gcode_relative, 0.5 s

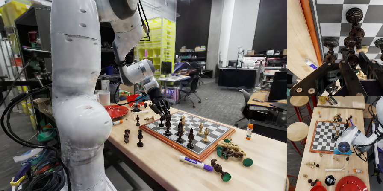R 457 72 89, 0 -61 -79, 100 -1 1, 21. Camera -103 -384 399, 64 73 -26, 75 -66 0

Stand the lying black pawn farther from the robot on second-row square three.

G91 G1 X-0.8 Y0.1 Z-14.1 A0.0 B0.0 C0.0 S0.0
